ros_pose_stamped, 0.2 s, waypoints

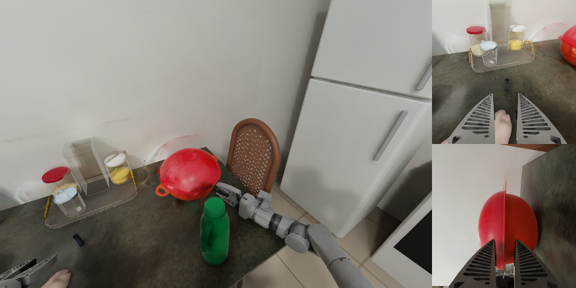R 585 8 107, 61 79 0, 0 0 -100, 39. L 289 522 130, 77 14 -62, 19 -98 3, 46. Base. Camera 48 24 679, 85 0 -53, 0 -100 0
right_pose: {position: {x: 0.5848, y: 0.0077, z: 0.1073}, orientation: {x: -0.669, y: 0.229, z: -0.229, w: 0.668}}
right_gripper: {position: 0.0390}
left_pose: {position: {x: 0.2891, y: 0.5220, z: 0.1296}, orientation: {x: -0.896, y: -0.093, z: -0.433, w: 0.031}}
left_gripper: {position: 0.0463}
base: {forward: 0.0000, left: 0.0000, turn_left: 0.000}

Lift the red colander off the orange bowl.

right_pose: {position: {x: 0.5914, y: 0.0176, z: 0.1079}, orientation: {x: -0.669, y: 0.229, z: -0.230, w: 0.668}}
right_gripper: {position: 0.0157}
left_pose: {position: {x: 0.2892, y: 0.5218, z: 0.1296}, orientation: {x: -0.896, y: -0.093, z: -0.433, w: 0.031}}
left_gripper: {position: 0.0462}
base: {forward: -0.0001, left: 0.0000, turn_left: 0.000}
